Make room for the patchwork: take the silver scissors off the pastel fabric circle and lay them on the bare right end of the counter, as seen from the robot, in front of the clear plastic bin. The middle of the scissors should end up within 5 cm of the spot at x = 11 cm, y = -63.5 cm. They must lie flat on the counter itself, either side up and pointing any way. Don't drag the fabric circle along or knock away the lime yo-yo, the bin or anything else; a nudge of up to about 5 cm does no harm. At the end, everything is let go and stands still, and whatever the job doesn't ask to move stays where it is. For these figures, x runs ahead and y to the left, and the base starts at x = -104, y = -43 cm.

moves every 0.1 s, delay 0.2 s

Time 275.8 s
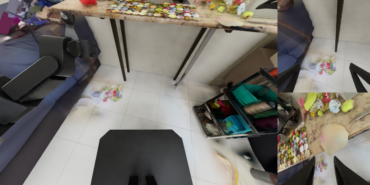C559 R599516350493562578566561457036e640508258 L435557351489553584599514503099e384551267

R487508495511505512500
R490509495511506511500
R492510495511506512500
R492511496511506512500e470562511
R494512496511507512500e465561511
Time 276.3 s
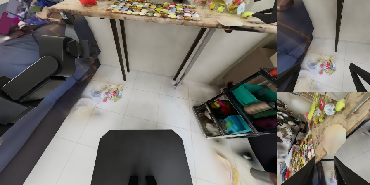C559 R598518348496543590548580464036e635538262 L435557351489553584599514503099e384551267

R487513497510505512500
R494512497510507511500
R497512498510507511500
R497515499510507511500
R496517499510507512495
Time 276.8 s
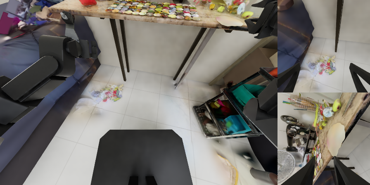C559 R597521347504522597527594477036e619564266 L435557351489553584599514503099e384551267

R497517499509508512495e456541494
R498517500509508512500e455537493
R495516502510507512500
R499519503504504508500
R499520505499500504500
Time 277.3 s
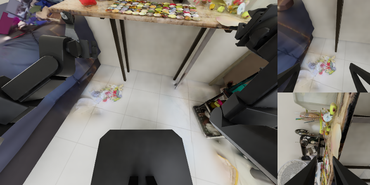C559 R597525347517502599507600497031e601583264 L435557351489553584599514503099e385551267

R504515504
R504518505497502502500
R503519506497501502500
R501518507
R501520506497500502500
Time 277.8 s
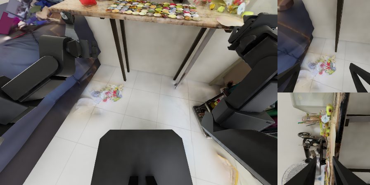C559 R597528348520497598502600502031e595588260 L435557351489553584599514503099e385551267

R500518505497501502500
R499515503497500502500
R499512503497499501500
R500511502497500501500
R500511502497500501500
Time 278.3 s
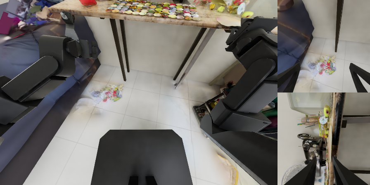C559 R598530349521497598501600503031e594589259 L435557351489553584599514503099e385551267

R499510502497499501500
R499508502
R499503501
R499502501
R499501501
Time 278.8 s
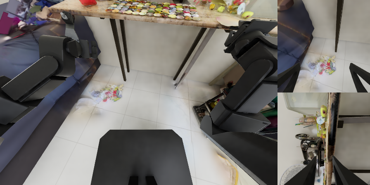C559 R598532350521499598501600501031e594590258 L435557351489553584599514503099e385551267

hold
R498499500
R499499500
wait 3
R500499503
R501499506
R501500508
R502498508500501500496
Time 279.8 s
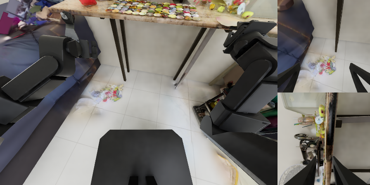C559 R598534350520500598500600500031e594590258 L435557351489553584599514503099e385551267

R502498508
R502495507
R503493507
R504492508
R505492509
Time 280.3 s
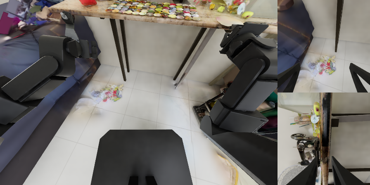C559 R598536354520502598500600498027e594590258 L435557351489553584599514503099e385551267

R505493509
R504492506
R504492506
R505491507
R505491507
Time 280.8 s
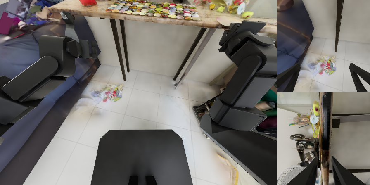C559 R598536357520502598499600498027e594589260 L435557351489553584599514503099e385551267

R505492504
R504492502
R504491501
R504491500
R504491500
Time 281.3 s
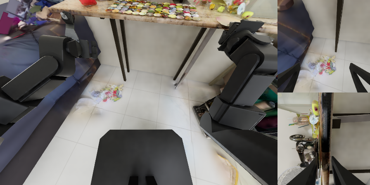C559 R598536359520502598499600498027e594588261 L435557351489553584599514503099e385551267

R504491500
R502493500
R502495500
R501497500
R501497500
R501498500
